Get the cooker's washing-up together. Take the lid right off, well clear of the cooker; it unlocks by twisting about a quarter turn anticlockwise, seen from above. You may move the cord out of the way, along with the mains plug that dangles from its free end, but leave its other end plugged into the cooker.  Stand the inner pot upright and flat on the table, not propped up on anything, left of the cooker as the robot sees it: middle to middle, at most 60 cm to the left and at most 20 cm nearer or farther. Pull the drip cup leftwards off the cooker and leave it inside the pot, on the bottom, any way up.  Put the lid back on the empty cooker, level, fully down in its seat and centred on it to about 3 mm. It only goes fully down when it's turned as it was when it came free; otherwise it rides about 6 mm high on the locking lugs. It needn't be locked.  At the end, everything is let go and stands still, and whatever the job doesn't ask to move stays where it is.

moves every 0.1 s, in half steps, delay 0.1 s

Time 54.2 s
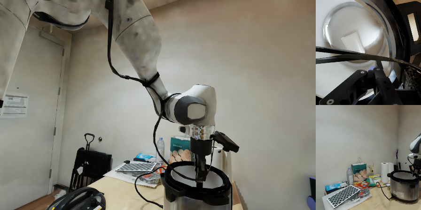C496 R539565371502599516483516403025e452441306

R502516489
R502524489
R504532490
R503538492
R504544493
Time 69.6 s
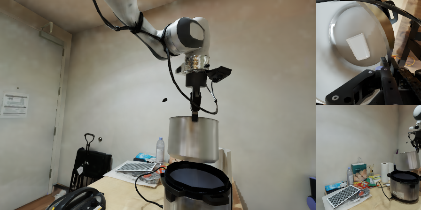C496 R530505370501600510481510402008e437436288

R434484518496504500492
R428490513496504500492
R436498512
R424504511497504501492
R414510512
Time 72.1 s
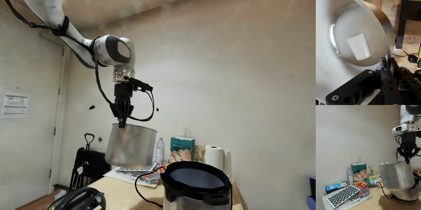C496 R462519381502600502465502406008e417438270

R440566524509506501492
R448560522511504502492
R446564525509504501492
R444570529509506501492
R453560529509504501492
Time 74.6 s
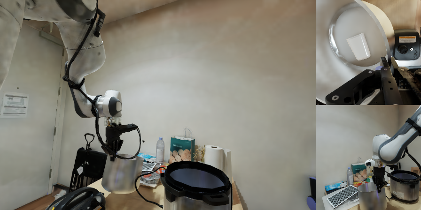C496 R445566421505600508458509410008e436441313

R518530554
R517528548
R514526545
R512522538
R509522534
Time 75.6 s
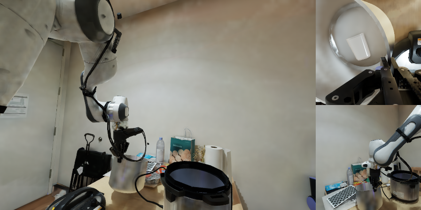C496 R451571431504600508457509410008e443446323

R501516517
R499514513
R497512512
R497512512
R496512510
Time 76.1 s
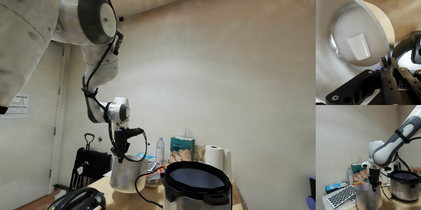C496 R451571432504600508457509410008e444447325

R496512510
R495508508
R497506505
hold
hold
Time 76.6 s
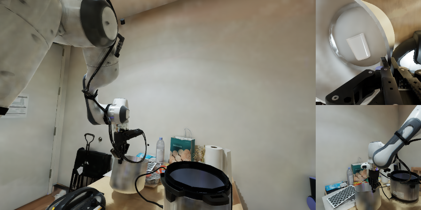C496 R451573433504599510459511410008e444447326

R503496499
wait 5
R499510497
R501524498
R499534497
R499544494
R494546487504500498492
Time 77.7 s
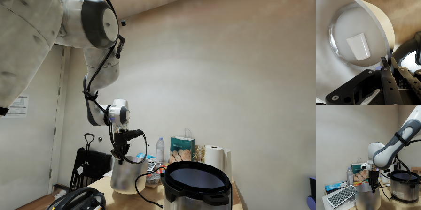C496 R451575434505599510459511410008e444448327

R491544480507500497492
R487538473509500496492
R484534469509500496492
R486530465509500496492
R489528465508500495492
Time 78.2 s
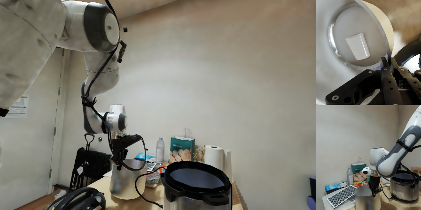C496 R449582432507599516459517410008e444449328

R494520465505500496492
R494518465504500498493
R495516466504502498493
R495518466
R495518466504502498493
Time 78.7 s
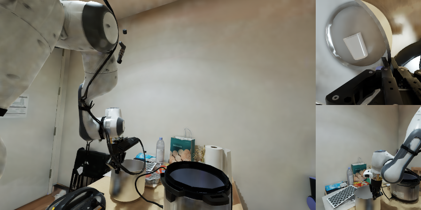C496 R448585430508598519460521411007e444449328

R495520466
R496520465504500498493
R499514468
R499512471
R500508474498502499529
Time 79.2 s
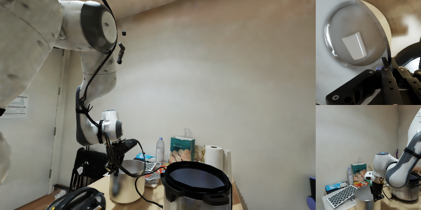C496 R447588429509597522460524412007e443449329

R500508474498502499529
R500508474497502501528
R500512469496502500518
R499516471494502501508
R499514478
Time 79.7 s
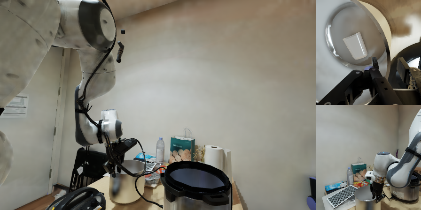C496 R447587428510597523460525412036e442448328

R499510487
R499504494
hold
hold
hold
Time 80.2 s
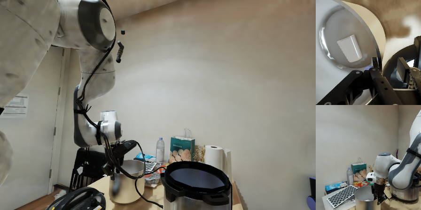C496 R447589425510597521460524412036e442448327

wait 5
R498480499
R496460495
R490436486500494500500
R487420475497490498500
R474430462492472495500
R461446457488456493500
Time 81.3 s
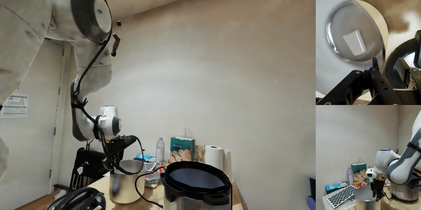C496 R445580426508597524460525412036e440445323

R446476454485436493507
R438500456484426492507
R436518462483418494509
R436528467483416494500
R435534471483414494507
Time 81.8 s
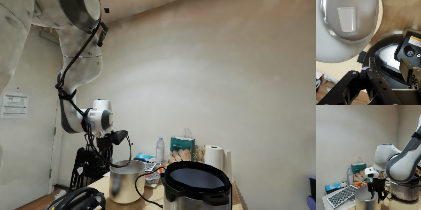C496 R434576420504598521499521402045e436442316

R435540476483414494500
R431546478482414495507
R432548481482412495500
R431548485482412495505
R432546488482412495500
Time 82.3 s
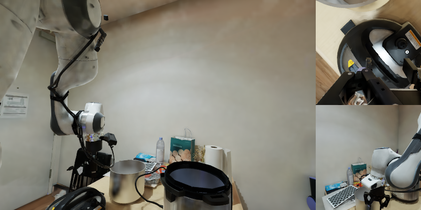C496 R422582415499599513550512414053e436443319

R433544491482412495500
R433542493483412494500
R441536496484422495500
R449532499486432496500
R466522505489454498500
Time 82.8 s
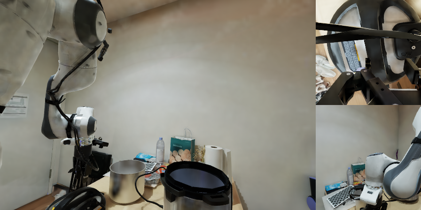C496 R410588410498600504586504449056e437445324

R480516509492472497500
R491510511494484498500
R496508510494488498500
R496508510494490498500
R496508510494492498500
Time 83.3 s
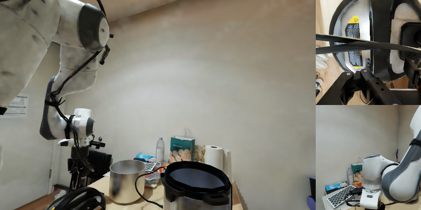C496 R407590410498600502592502460056e437447326

R495508508496494500500
R496508507
R496506502
hold
hold
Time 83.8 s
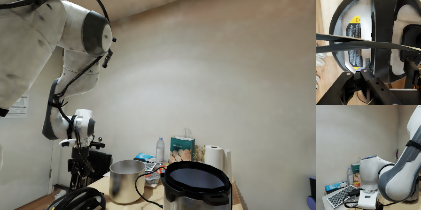C496 R407591411498600499593501463056e439448329

R501496498
R501496498
R501496498
R504496498
R504496498
R504496498
R504496498
R504496498
R504496498
R504496498
R502498497
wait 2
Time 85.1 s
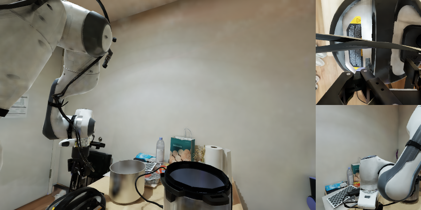C496 R406591411499600500593501463056e439448329

R500500496
hold
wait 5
R497524501
R497546501
R496570502
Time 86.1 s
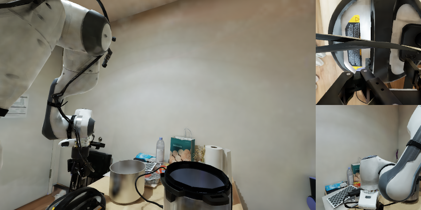C496 R407591410499600499593500463056e438448329

R490590508
R486594510
R484592514
R487568518504502505500
R486544522504502505500
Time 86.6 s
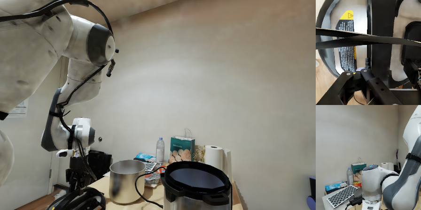C496 R408603408501600498593499463056e439453335

R487526525
R490518524
R490516524505500503460
R490518520503500502460
R490518515503500502460
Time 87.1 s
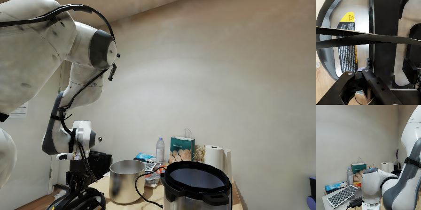C496 R407605409500600499593500463047e440455337

R491514511502500501460
R500510504500500500468
R500510504500500500469
R500510504499500502469
R500510504
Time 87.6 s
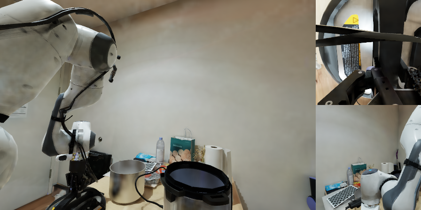C496 R406606410499600500593501463031e439455338

R500510504
R500510504
R500510504
R500510504
R500510504
R500510504
R500510504
R500510504
R500510504
R500510504
R500510504
R499488502499502502490
R499464502499504502490
R498428485499522502490
R497390467499538502490
R497366441501558498490
R504356419502570494490
R520358401500574488490
R533366391500576488490
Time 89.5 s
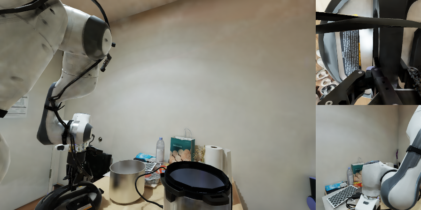C496 R402594406494600499578505438031e436448328

R566362392500570488490
R592356395501564487490
R622346407503550488490
R638342419505536489490
R650342431505520492490
